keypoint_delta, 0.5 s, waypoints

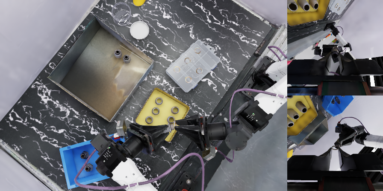R 120 802 7, -93 36 -8, -20 -67 -71, 25. L 66 797 -5, 67 46 58, -20 -64 74, 27. Camera 1027, 0 99 14, 100 0 0

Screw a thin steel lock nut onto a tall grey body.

R497491497495481475505514512 L500500500505517480495483520
